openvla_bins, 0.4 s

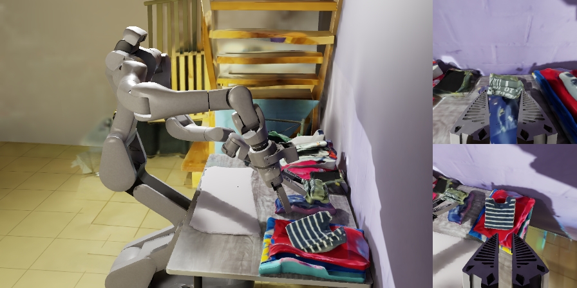R 223 197 1453, 38 81 45, 19 41 -89, 36. L 353 177 1843, 85 52 3, -17 33 -93, 88. Base. Camera 892, 0 -94 -34

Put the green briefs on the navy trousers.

128 128 128 128 128 128 80 114 133 135 128 128 128 101 128 128 128
